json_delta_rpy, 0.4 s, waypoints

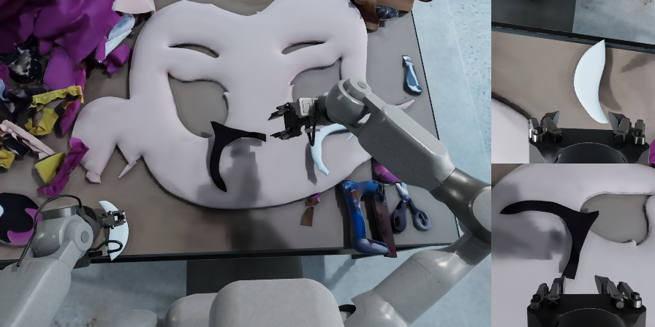R 538 -95 104, 17 49 -86, 96 10 25, 47. L 284 351 121, 26 4 -96, -14 99 0, 76. Camera 120 -5 1076, 30 -1 -95, -3 -100 0

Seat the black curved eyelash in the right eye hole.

{"right": {"position": {"x": 0.3, "y": 68.2, "z": -8.7}, "rotation": {"roll": 22.6, "pitch": 12.6, "yaw": -7.9}, "grip": 0.54}, "left": {"position": {"x": 0.1, "y": -0.1, "z": 0.0}, "grip": 0.85}}
